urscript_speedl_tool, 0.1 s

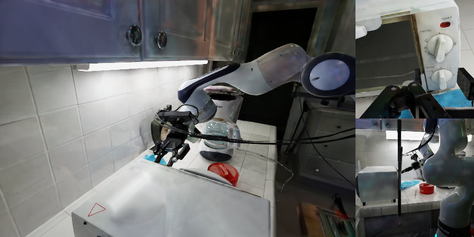R -42 351 504, -35 37 -86, -89 17 43, 46. Camera 492, 1 34 94, 100 -3 0

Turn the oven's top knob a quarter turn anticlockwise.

speedl(in_tool([0.000, 0.000, 0.000, -0.02, -0.03, -0.01]), a=5)
rq_move(115)
